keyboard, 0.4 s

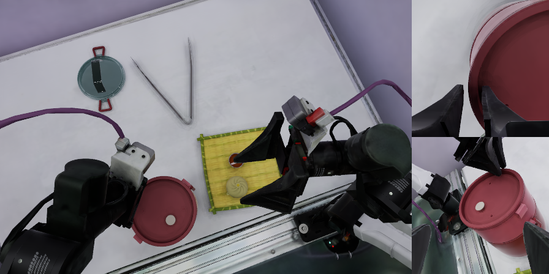R 64 459 38, -100 1 -6, -5 52 85, 82. L -156 573 8, 25 87 43, 89 -3 -45, 19. Camera 755, 0 97 23, 100 0 0

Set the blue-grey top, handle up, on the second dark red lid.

L> a9 r38 w19 i1 q2 z5
